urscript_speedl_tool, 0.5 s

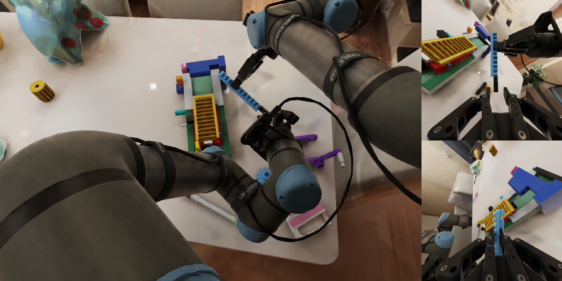R 24 596 495, -66 62 -42, 23 70 68, 14. L 112 624 385, -2 54 84, 67 -62 41, 35. Camera 758, -7 88 46, 100 8 0

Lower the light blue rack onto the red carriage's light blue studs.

speedl(in_tool([0.000, 0.000, 0.000, 0.00, 0.00, 0.00]), a=5) # right
rq_move(255) # right
speedl(in_tool([0.000, -0.002, 0.025, 0.00, 0.00, 0.00]), a=5) # left
rq_move(151) # left
